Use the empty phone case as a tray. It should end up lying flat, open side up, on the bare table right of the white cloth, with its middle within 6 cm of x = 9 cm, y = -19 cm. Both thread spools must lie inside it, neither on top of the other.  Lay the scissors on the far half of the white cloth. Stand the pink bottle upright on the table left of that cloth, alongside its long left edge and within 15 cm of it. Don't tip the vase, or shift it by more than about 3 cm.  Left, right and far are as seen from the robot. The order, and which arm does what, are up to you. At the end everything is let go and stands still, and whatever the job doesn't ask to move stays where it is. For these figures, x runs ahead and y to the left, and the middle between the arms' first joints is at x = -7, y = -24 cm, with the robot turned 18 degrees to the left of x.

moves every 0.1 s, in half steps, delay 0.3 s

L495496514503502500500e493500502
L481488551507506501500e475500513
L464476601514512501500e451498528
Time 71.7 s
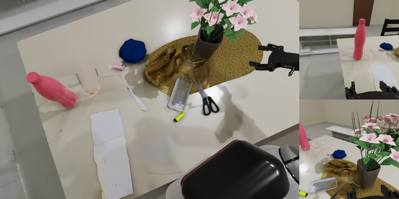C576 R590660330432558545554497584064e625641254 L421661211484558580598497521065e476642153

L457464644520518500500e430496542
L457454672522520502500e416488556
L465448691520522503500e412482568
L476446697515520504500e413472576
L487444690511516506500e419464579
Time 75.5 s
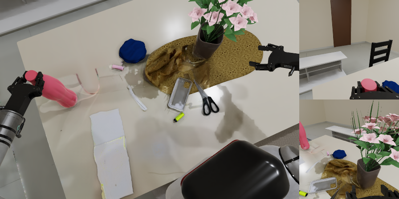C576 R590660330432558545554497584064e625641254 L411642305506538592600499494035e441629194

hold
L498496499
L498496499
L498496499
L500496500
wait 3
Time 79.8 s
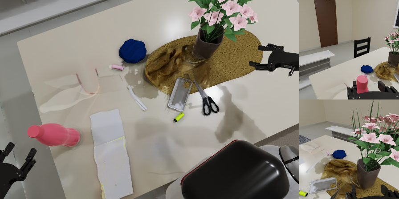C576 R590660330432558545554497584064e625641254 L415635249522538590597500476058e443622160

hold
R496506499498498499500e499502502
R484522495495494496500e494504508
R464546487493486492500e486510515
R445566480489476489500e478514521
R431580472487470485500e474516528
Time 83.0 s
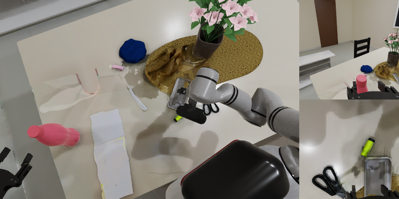C576 R541708306506599515406500535052e582648280 L414634248522538590597500476058e443621159

R500506500493500502500e525480540
R502504507496498502500
R500508503493498502500
R502510501490500503500
R499510502492500504500e517486521
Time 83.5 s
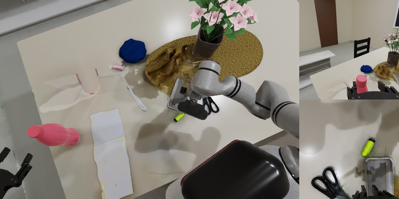C576 R541710307503600509406500535021e585646284 L414634248522538590597500476058e443621159

R499506502e516486522
R502504504496500502500
R500506503
R499508502496500502500
R498510499
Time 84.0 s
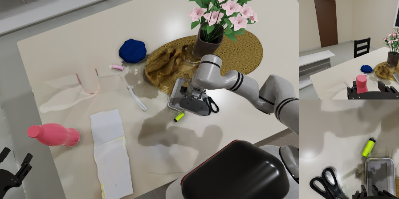C576 R541712307501600503406500535021e587644288 L414634248522538590597500476058e443621159

R500506500
R500508500
R500510500e507494508
R501510498e507494508
R500508500
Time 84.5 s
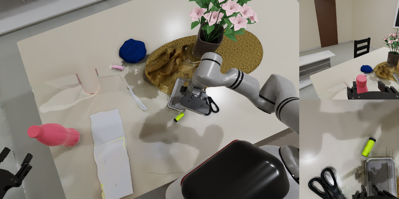C576 R541714307500600501406500535021e588643288 L414634248522538590597500476058e443621159

R500510500
R500506500
R500506500
R498506499
R498508499
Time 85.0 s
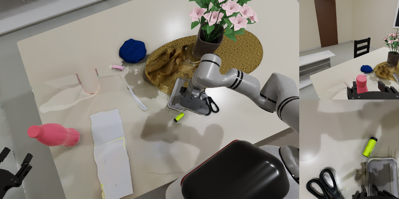C576 R541716307500600501406500535021e589643289 L414634248522538590597500476058e443621159

R498508499
R500508500
R500508500
R500500500
R500500500
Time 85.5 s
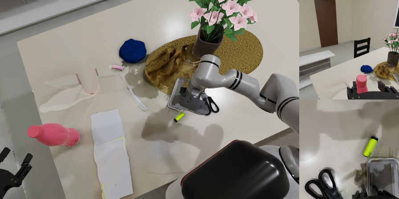C576 R541717307500600501406500535020e589643288 L414634248522538590597500476058e443621159

hold
hold
R500502500500500500488
R500504500497502500488
R500506500497502500492
R497506500
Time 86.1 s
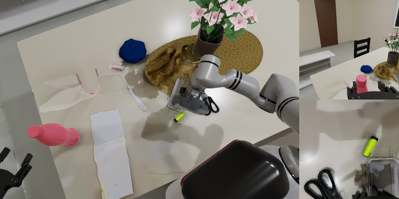C576 R541717307500600501406500535015e589643288 L414634248522538590597500476058e443621159

R498504499500500500494
R498502499500500500495
hold
hold
hold
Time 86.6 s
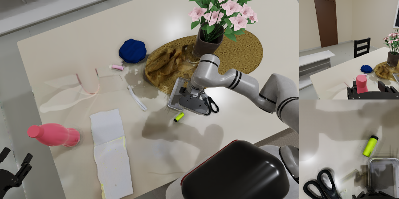C576 R541718307500600500407500536002e589643288 L414634248522538590597500476058e443621159

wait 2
R498494499
R500488497
R501468498
R502452501
R500450503
R502454501
R503474502e505486516
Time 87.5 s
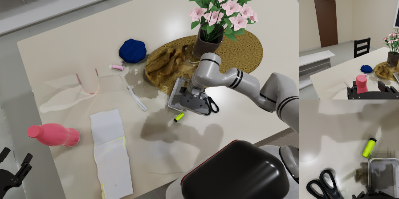C576 R541713307500600500407500536002e589642290 L414634248522538590597500476058e443621159

R503492502e506490512
R502498504
hold
hold
hold
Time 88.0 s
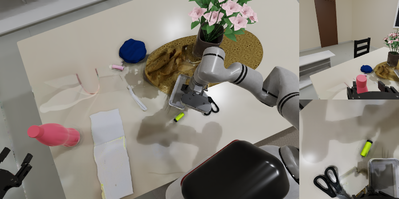C576 R541707307500600500407501536002e588640293 L414634248522538590597500476058e443621159

hold
R492498497502494501498e496498502
R470496487502476504498e488494506
R442494473501454506498e475488513
R421494459501434508498e461482518
R410494440503418510498e452478519
R409494424503408510498e444472520
R416494412504400508498e437466519
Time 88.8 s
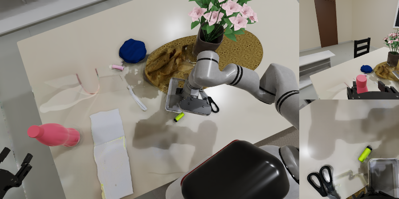C576 R533706303498600500401497512002e585638295 L414634248522538590597500476058e443621159

R431498406505396506498e434462517
R451504406506396502498e432460513
R472510412506400499498e432458506
R489514423505406496498e438458502
R504516440505416494498e443458499
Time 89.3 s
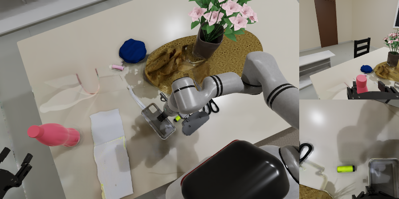C576 R514706282492600498430493429002e570630299 L414634248522538590597500476058e443621159

R512516456505428494498e450462496
R515514471506442495498e459468494
R514510483504458495498e469476494
R507506488502474497498e481486495
R502502497501490498498e491496495
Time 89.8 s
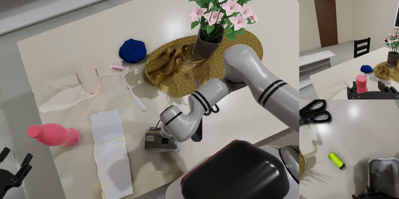C576 R514710266498600499500499400002e556620300 L414634248522538590597500476058e443621159

hold
hold
hold
hold
R500512500
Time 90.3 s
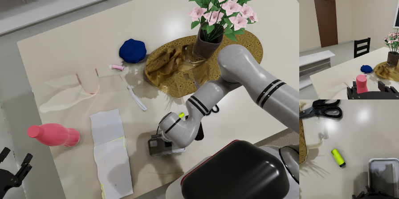C576 R515711264500600500517500401002e553618299 L414634248522538590597500476058e443621159

R500524500
R498528499
R498522499
R498516499
R498514499
R498508499
hold
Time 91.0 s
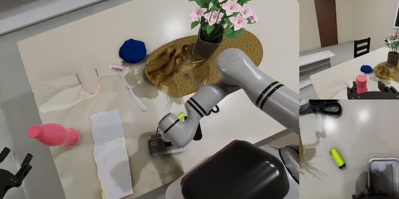C576 R515717264500600500516500401002e553620298 L414634248522538590597500476058e443621159

R500498500502500501514
R500496500502500501510
R500494500500500500513
R500492503500500500506
R502476501
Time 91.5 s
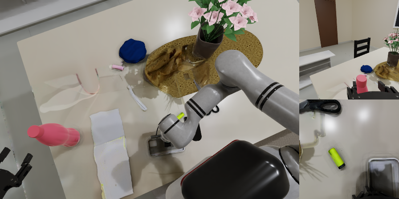C576 R515717263500600500516500401008e553620298 L414634248522538590597500476058e443621159

R502464501
R500458503500500500540
R500458503501500498540
R500474503501500498533e492476507
R500492503502500501514
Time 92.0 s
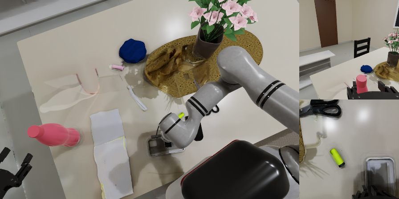C576 R515712263500600500516500401023e553618299 L414634248522538590597500476058e443621159

R500500503502500501505
hold
hold
hold
R502500507499506502500e508500506
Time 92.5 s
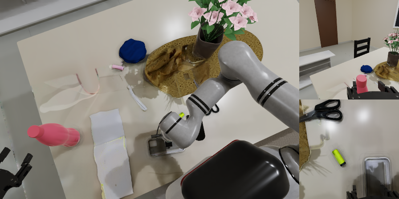C576 R515708264500600500516500401061e553615301 L414634248522538590597500476058e443621159

R508498526496524502500e532502520
R523498556493550502500e565504538
R540500582492570504500e597504548
R564502603493584502500e626502547
R591506614496592499500e644498536
R617508614498594496500e654490521
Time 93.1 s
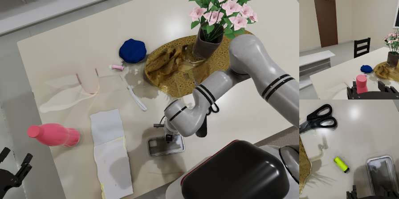C576 R518707271498600497491497400061e561615305 L414634248522538590597500476058e443621159

R635506603499592494500e653480505
R643502586503582492500e641474491
R636500566505570491500e618470482
R610498545505552491500e586472481
R569496526504530495500e551482486
